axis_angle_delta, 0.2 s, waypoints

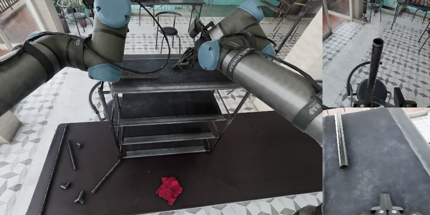R 619 -159 561, 19 65 -74, 96 -27 1, 0. L 702 102 647, 80 20 -57, 34 -93 15, 33. Camera 74 -4 945, 65 -13 -75, -13 -99 6

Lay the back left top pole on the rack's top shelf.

right position: 0.0 0.0 -0.3; rotation: -0.60 0.80 -0.11 0.5
left position: -0.6 1.2 2.1; rotation: 0.87 -0.48 -0.10 9.9; gripper: 3.2
